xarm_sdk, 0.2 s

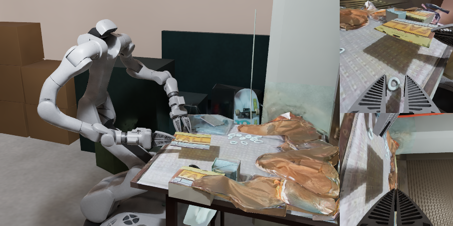R 408 -74 90, 93 36 -4, 5 -2 100, 1. L 408 125 39, 47 -57 -67, -76 -65 1, 47. Camera 976 -1663 851, -33 88 -34, 94 35 0
right.set_servo_cartesian([407.9, -74.2, 90.0, 92.1, -1.8, 111.2])
right.set_gripper_position(7)
left.set_servo_cartesian([408.4, 124.6, 39.3, 179.6, -47.6, -49.4])
left.set_gripper_position(333)

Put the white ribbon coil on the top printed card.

right.set_servo_cartesian([407.9, -74.2, 90.0, 92.0, -1.8, 111.2])
right.set_gripper_position(0)
left.set_servo_cartesian([412.0, 124.7, 24.7, 180.3, -47.8, -49.8])
left.set_gripper_position(336)
